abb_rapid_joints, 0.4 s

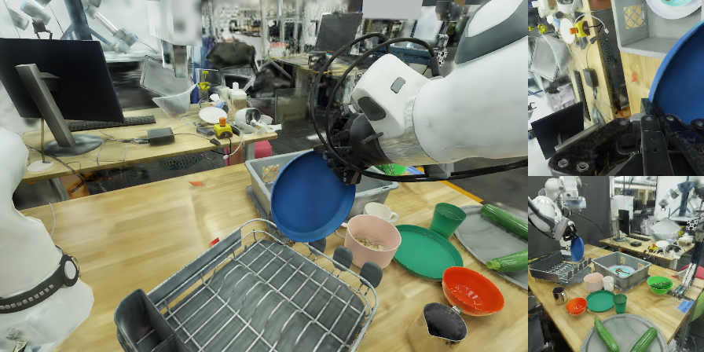R joints -3 7 41 -130 -114 152 49, 536 362 335, 83 14 -54, -56 11 -82, 3. Camera 161 584 546, 81 -25 -54, -28 -96 2
MoveAbsJ [-3.5,7.3,40.9,-130.0,-114.2,152.1,48.6], vmax, fine, tool0;
g_MoveTo 2.5;

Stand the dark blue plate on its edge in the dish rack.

MoveAbsJ [1.2,15.6,42.2,-123.5,-124.6,146.3,48.2], vmax, fine, tool0;
g_MoveTo 0.1;
